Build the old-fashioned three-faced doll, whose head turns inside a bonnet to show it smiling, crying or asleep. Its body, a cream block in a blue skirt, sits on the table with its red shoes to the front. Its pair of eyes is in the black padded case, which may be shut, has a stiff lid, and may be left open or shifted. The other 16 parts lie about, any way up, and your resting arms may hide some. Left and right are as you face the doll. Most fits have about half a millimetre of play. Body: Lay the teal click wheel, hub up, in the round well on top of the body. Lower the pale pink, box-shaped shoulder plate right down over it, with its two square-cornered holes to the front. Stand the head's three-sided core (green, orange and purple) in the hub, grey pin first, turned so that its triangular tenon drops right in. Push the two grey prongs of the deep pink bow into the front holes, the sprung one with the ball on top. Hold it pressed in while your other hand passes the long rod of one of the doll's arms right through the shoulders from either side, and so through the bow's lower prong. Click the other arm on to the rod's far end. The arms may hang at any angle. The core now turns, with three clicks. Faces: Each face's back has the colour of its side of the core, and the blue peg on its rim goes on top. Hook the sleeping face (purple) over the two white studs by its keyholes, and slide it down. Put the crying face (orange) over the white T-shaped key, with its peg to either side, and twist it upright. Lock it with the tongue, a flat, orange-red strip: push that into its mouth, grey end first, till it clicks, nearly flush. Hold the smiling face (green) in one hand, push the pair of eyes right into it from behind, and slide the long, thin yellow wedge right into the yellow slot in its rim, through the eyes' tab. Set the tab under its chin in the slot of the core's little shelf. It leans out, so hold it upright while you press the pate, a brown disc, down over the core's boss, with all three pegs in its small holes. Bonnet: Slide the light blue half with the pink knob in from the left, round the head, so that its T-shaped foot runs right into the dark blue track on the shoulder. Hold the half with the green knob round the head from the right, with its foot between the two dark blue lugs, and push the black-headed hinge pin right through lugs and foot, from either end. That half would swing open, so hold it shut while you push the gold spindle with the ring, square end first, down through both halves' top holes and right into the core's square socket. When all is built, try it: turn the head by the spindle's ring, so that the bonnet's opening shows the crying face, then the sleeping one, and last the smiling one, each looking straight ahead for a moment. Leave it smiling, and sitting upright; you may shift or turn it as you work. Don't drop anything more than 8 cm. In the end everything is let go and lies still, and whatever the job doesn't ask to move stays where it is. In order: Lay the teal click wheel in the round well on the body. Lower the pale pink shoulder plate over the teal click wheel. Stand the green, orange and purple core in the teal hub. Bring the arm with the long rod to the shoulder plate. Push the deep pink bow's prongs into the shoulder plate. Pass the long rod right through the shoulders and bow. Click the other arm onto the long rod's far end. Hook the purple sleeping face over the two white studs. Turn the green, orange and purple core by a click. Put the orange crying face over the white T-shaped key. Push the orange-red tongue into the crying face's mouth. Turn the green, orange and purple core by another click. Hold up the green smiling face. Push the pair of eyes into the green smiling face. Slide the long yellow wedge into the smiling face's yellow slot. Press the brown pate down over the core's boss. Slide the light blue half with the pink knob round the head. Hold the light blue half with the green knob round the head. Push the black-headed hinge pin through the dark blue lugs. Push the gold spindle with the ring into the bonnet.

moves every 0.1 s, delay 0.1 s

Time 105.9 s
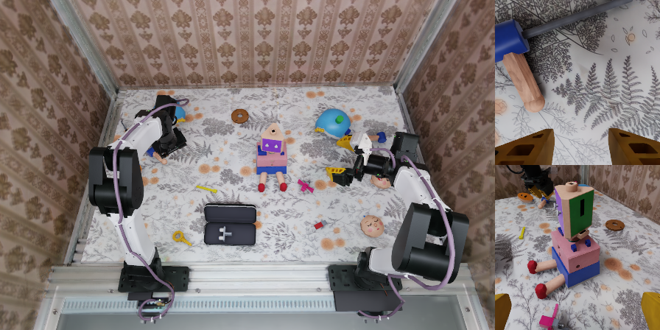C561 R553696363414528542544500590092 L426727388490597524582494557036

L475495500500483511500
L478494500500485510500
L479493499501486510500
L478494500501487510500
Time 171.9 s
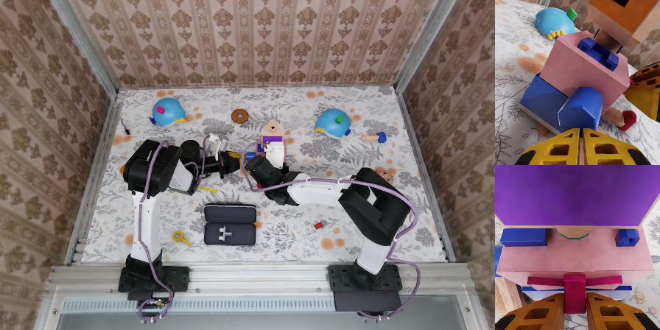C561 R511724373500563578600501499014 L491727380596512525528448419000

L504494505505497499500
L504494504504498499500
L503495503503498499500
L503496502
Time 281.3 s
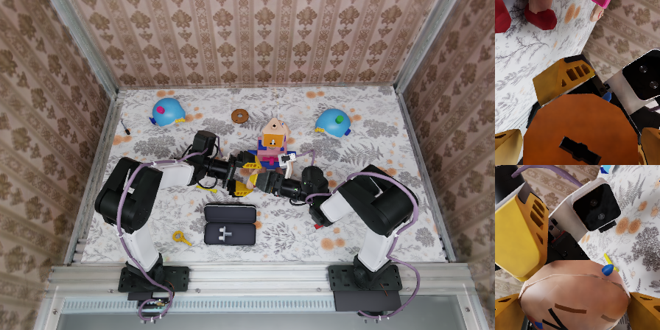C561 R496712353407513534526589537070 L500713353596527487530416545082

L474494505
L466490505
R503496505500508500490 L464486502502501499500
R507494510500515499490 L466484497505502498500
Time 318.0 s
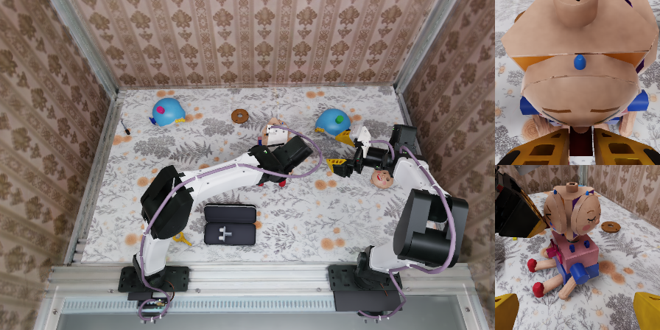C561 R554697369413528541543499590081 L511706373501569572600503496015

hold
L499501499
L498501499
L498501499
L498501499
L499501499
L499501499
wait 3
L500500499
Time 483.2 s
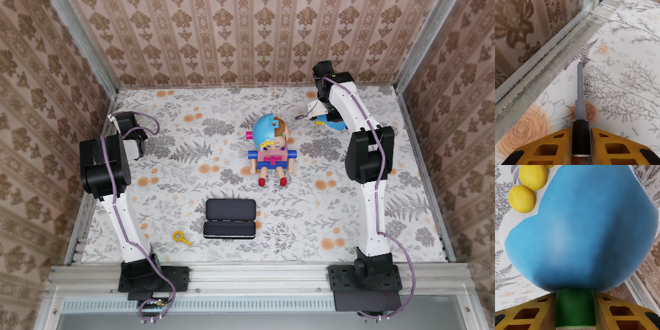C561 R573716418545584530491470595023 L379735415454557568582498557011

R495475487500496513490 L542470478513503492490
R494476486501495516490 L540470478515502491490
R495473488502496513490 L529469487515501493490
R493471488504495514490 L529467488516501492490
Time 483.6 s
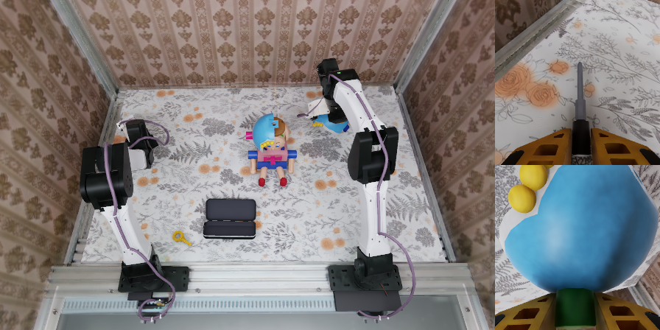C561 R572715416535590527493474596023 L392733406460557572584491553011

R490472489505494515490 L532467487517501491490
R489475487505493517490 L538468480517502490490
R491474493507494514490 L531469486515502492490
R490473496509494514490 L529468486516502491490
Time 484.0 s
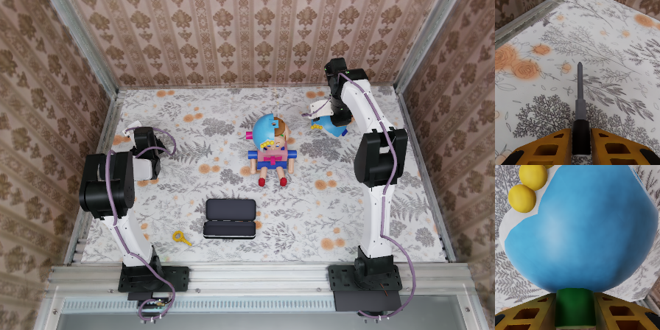C561 R571714410522594524494477597023 L402730401466553578584481550011

R488473498510493515490 L529469484516501490490
R487473497510492517490 L536470478516502488490
R489472500511493515490 L529472485514501490490
R489471500512493515490 L528471485514501489490
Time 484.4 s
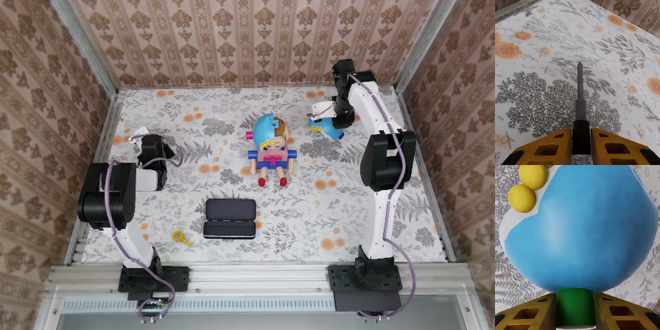C561 R569713407509596525494476597024 L412727395473549583584471545011

R487472499512493516490 L528472482514500488490
R486472497512492517490 L534473475514501487490
R488472500512493514490 L525475481512500489490
R488471500513492515490 L523474482512499489490
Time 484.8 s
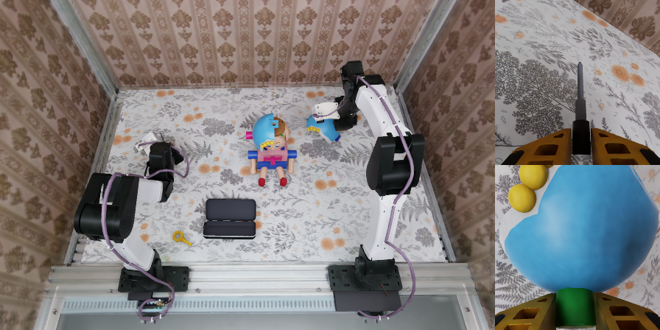C561 R567712405496596526494474596024 L423723389482545587583459538011

R486471499514492516490 L524475480512498488490
R485472496514491517490 L531476474512500486490
R487471499514492514490 L522478479511499488490
R486469500515492515490 L519477480511498487490
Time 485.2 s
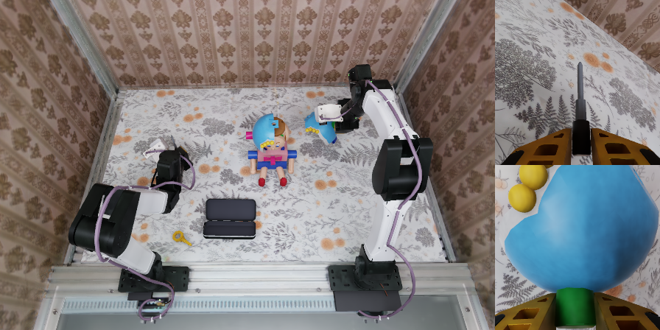C561 R565712402482594528494471595024 L434720383490541591580449532011

R486470499515491516490 L522477479510498486490
R485471496515490517490 L529477474510500484490
R487471499514492514490 L520479479509498487490
R486470499516491514490 L518482479508498486490
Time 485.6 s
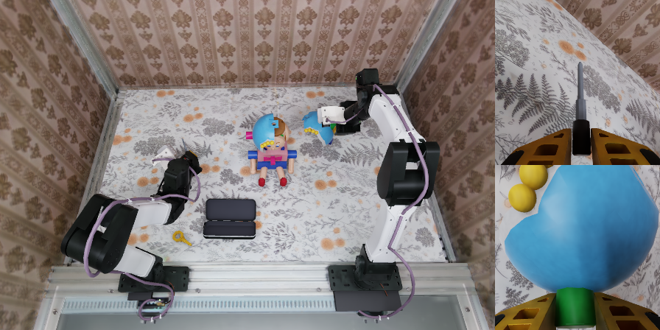C561 R563711400469590530494466594024 L444716378498536593575438525011

R485469498516491516490 L520483477507498485490
R485469494517490517490 L527481473508499483490
R487469498516491514490 L518482479507498486490
R486469497517491514490 L515483479506497485490
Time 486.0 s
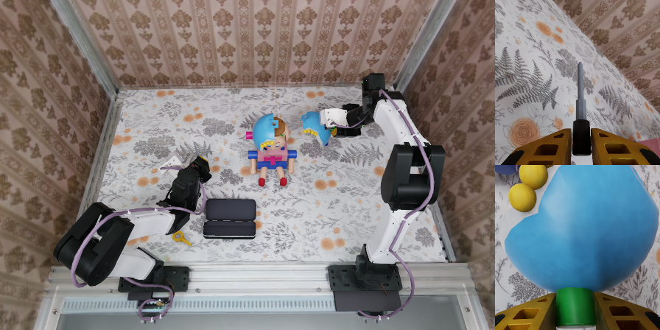C561 R561710398457584532495462592024 L455713371507532594568429519011

R485469497517490515490 L516484478505498484490
R485469493518490517490 L525482473505500482490
R487469496517491514490 L516486479504498485490
R487468495518491514490 L514487479503498485490
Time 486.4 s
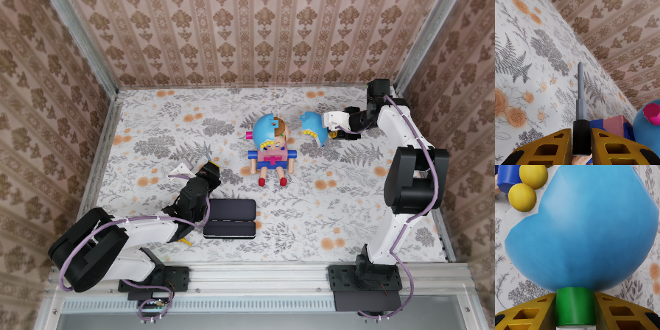C561 R559709395446577534495457590024 L465709365515528595559420514011

R486467496518491514490 L512488480503497485490
R486469493517491514490 L516486478503499485490
R488469494517491513490 L512487481503498486490
R489470496516492510490 L506487487503497488490
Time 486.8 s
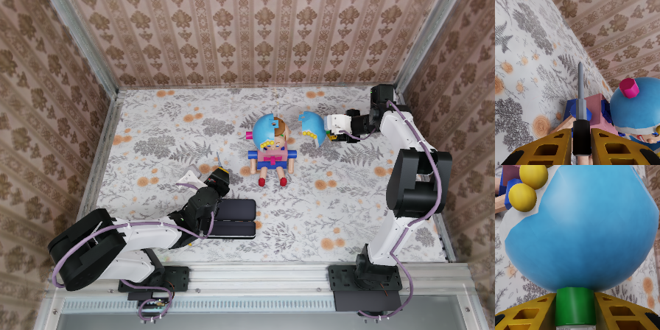C561 R557707394437569535496452588024 L472708359521526594552415512011

R488469493518491513490 L498488494503496490490
R487469490519491515490 L494489498503495492490
R487469488519490516490 L493490499502496494490
R489468493518492512490 L493491498502496495490
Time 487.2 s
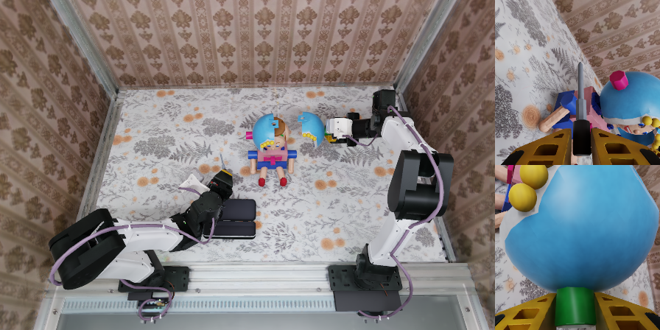C561 R554707391428560536498447585024 L476707356522524595546412511011

R489467494518492511490 L494492498502497496490
R489468492518492511490 L494492498502497496490
R490470490518491512490 L495493498502498497490
R490470489518491513490 L496497498
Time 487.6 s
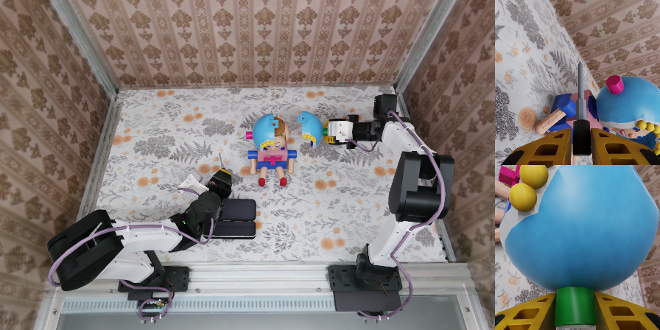C561 R552705390422550536500442581024 L475705356521522595543410511011

R491471490517492511490 L497500498
R492472492516493508490 L498502499
R494471494515495506490
R496472494513496504490
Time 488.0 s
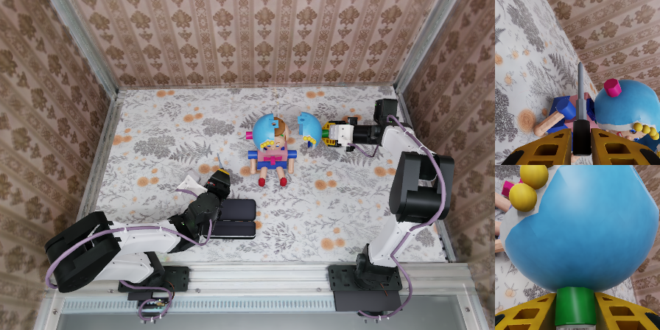C561 R551704389417543535501437578024 L474705356520521596542410511011

R496475493512496504490
R496476493511496504490
R497479495509497503490
R498486497506498502490
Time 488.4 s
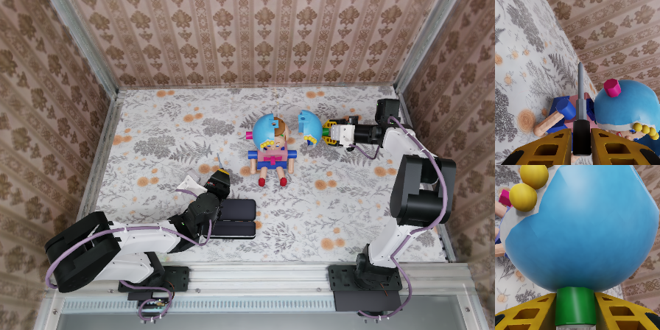C561 R550700388415538536501432574024 L474705356520521596542410511011

R499495499503499501490
hold
R500503500
R501503500
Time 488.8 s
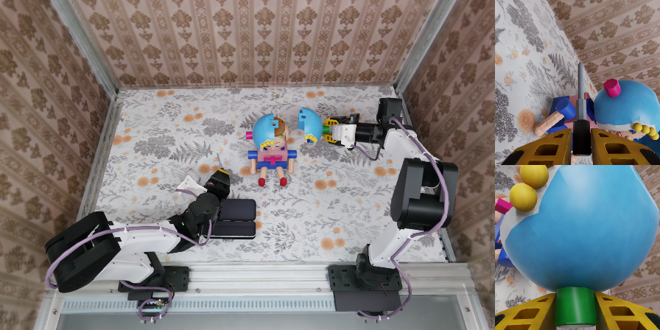C561 R550697388414534537501429570024 L474705356520521596542410511011

R501502500
R501502500
R500502500
R500502500
R500502500
R500502500
R500502500
R492506500 L516502497500502500490
R485510500 L530504494500504501490
R484509501499500500490 L532505495500504501490
R481506503 L537500497501503499490
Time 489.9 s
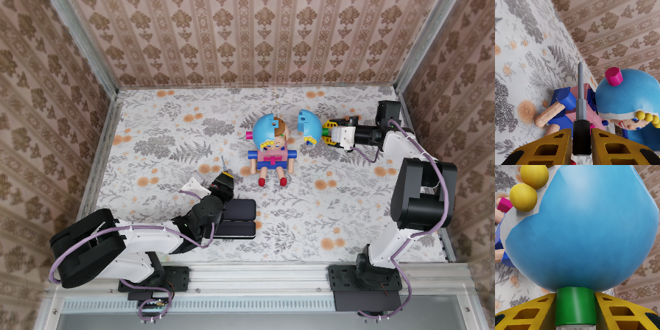C561 R549700387414535536502430571024 L478707354524523594544411510011

R480504506 L539494499502501497490
R483505505 L535494499502501497490
R484502506 L536496498501501497490
R486500506 L537498497501501497490
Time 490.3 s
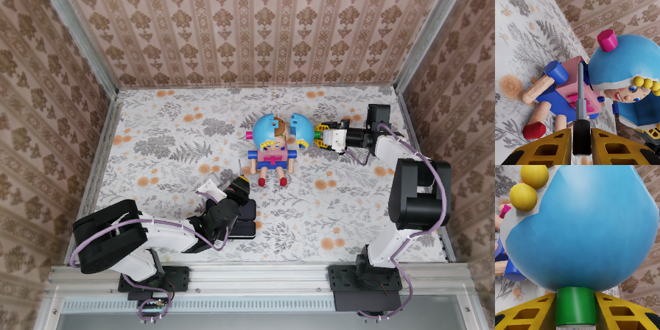C561 R544702386413534535501430572024 L490709352530523593546411507011

R488499506 L534499498501501497490
R487499505 L537500498501501497490
R486498505 L538501499501501497490
R487498505 L535500499
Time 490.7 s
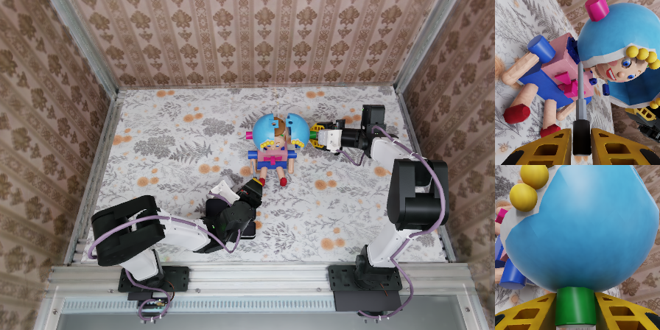C561 R540703387413535535501430572024 L500710351534523591546411505011

R487498504 L532501501501501498490
R488497505 L528503504501501498490
R490497504 L522503505
R490496505 L521504506
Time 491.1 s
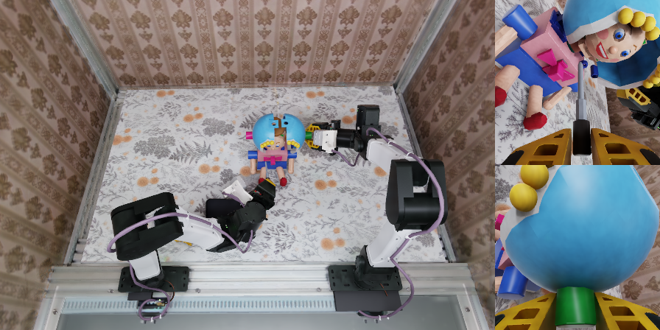C561 R537703387413535535501431572024 L509711351537522590545411503011

R491496504503501499490 L521503507500501499490
R491496504 L523504509
R492497504 L518504507500502500490
R494497504 L516505505
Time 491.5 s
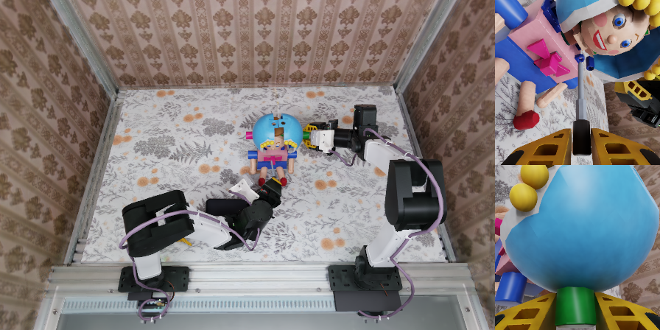C561 R535703387413535535501430572024 L513712352538521590544410503011

R495497504 L515505505500503500490
R496497504 L516505506
R496497503 L517505506
R497498503 L517505507
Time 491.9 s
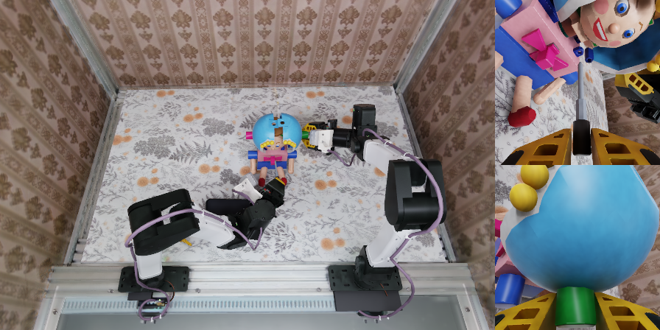C561 R535703387413535535501430571024 L516713353540521589543410502011

R498498502 L517505507501502501490
R500498501 L513504506
L510504505
L508502504
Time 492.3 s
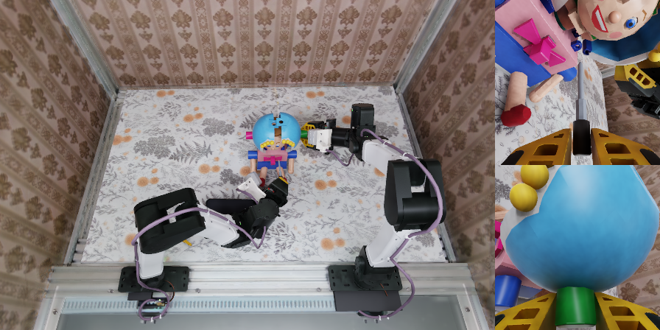C561 R534703388414535536501429571024 L518713353541521589543410501011

L508502504
L508503504
L508503504
L506502503
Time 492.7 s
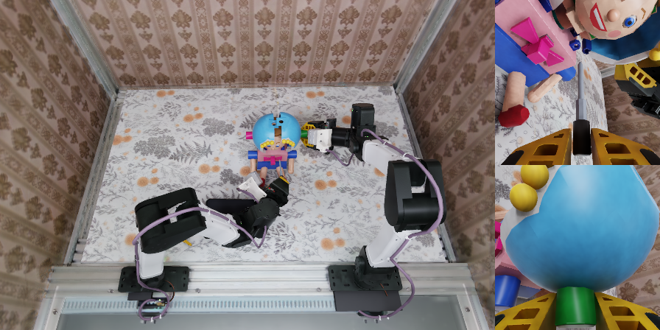C561 R534702388414535537501429570024 L519713354541521589544410501011

L503502502
hold
hold
hold
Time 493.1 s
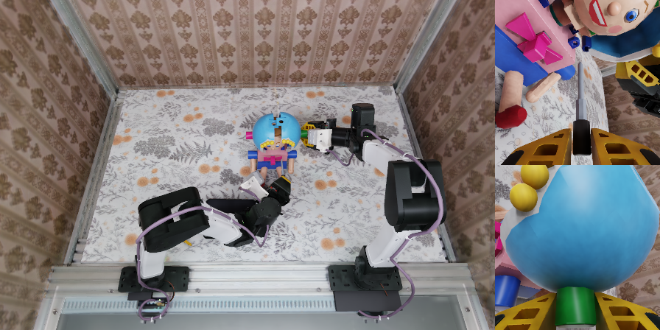C561 R534702388414535537501429570024 L520714354541521589544410501011

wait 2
R497501500 L501502503
R494501500 L503504507
R493502500 L504505510
R493502501 L504505510500501500490
R494502502 L503503509
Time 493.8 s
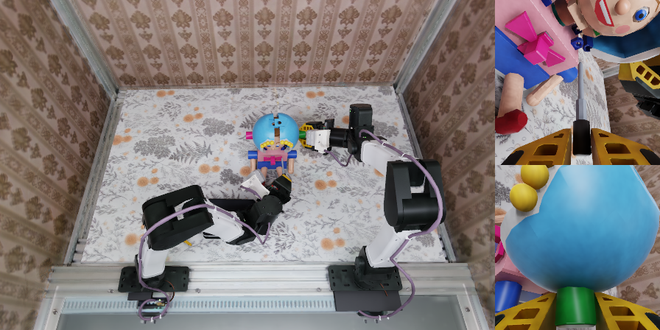C561 R532703387413535536501429570024 L521716357541521589545410501011

R495502503 L503502508
R494503502 L502501508
R493504501 L502500508
R494506500 L502500508
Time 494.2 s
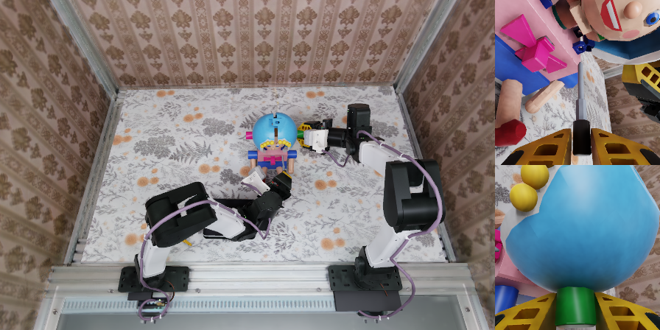C561 R531703388413534537501428569024 L521716360541521589545410501011

R494506501 L502500508
R496505501 L502501508
R497505501 L501501507
R499505501 L501501505
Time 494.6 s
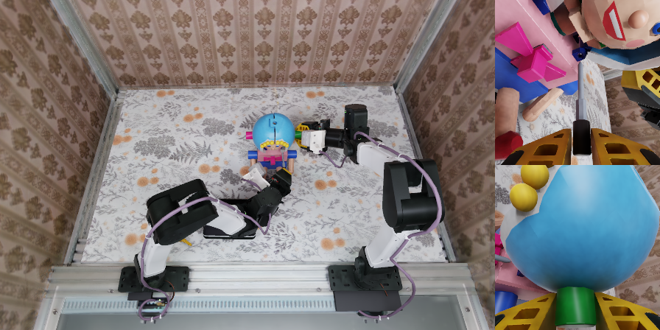C561 R530703387414534537501428569024 L522716363541521589544410501011

R499505501 L501500502
R499505501
R499505501
R499505501
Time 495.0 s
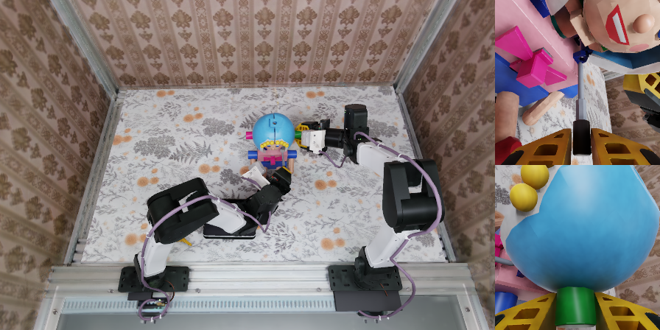C561 R529703388414534537501428569024 L521717364541521588544410501011

R500505501
R500505501
R500505501
R500505501
R500505501
R500505501
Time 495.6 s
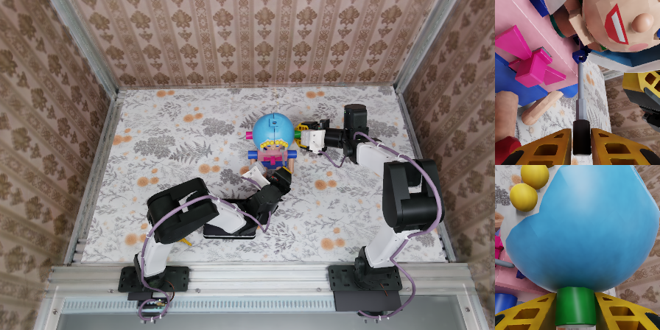C561 R529703388413534537501428569024 L522717364542521588544410500011

R500504500
R501502500
R501503500
R501502500
R501502500
R501502500
R500502500
R501502500
R501502500
R501502500
R501502500
R501503500 L500500502
R502503500 L501501504
R502503500 L501501503
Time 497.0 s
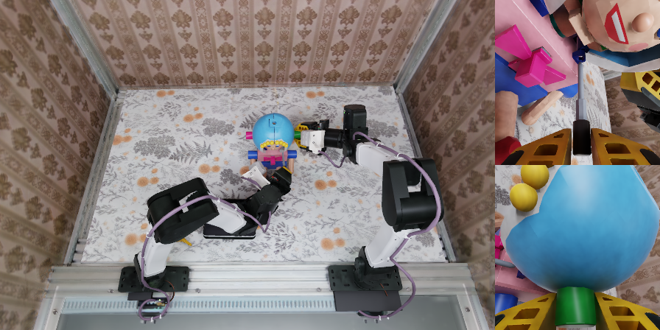C561 R529703388413534537501428570024 L522717364542521588544410500011

R502503500 L500500503
R502503500 L498500502
R502503500 L498500501
R501503500
R500503499
R500503499
R501503499
R501503499
R501503499
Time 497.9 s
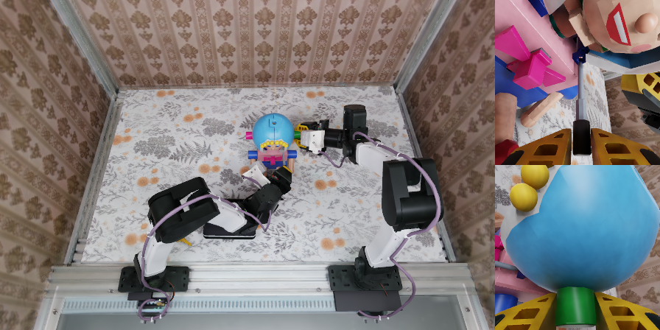C561 R529703388413534536501428570024 L522717365542521588544410500011

R500502499
R500502499
R500502499
R500502499
R501502499
R502502500497500499490
R504502501496501499490
R503501502497501499490
R502500502497501500490
R501501502
R501502501
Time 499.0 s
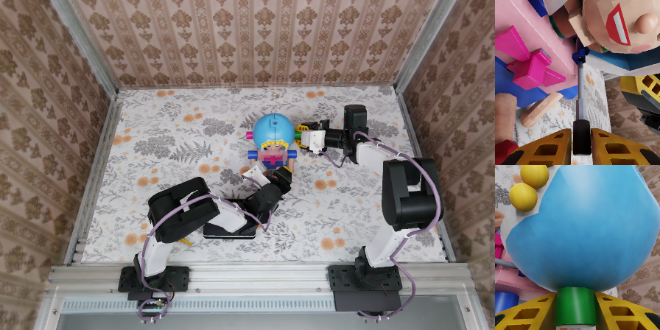C561 R529704388413534536501429570023 L522717365542521588544410500011

R501502501
R501502501
R501501501
R501501501
R501501501
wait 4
R500500501
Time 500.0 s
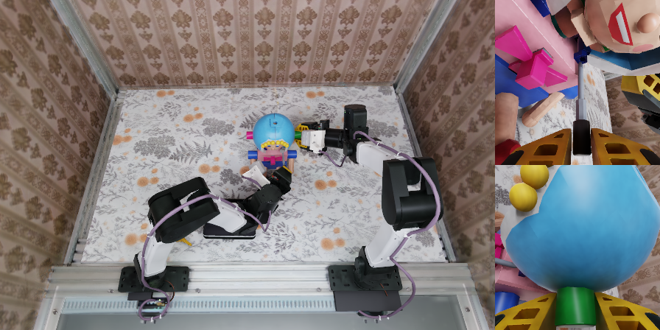C561 R529704388413534536501429570023 L522717365542521588544410500011

R500499501498500500490
hold
hold
R501500501
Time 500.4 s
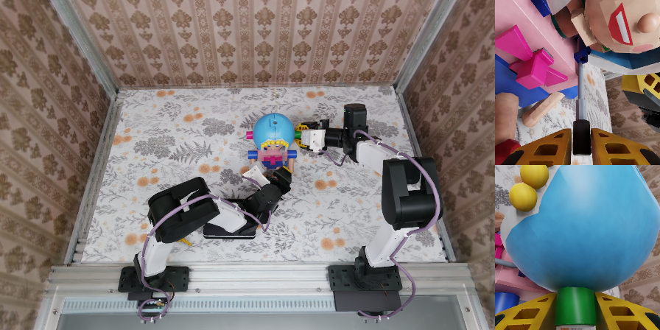C561 R529704388413535535501430571023 L522717365542521588544410500011

R501501501
hold
R501502500
R500502500
R500503499500500500490
R500503499
R500503499
R500503499
R500503499
R500502499
R500503499
R500503499
R500503499
R500502499
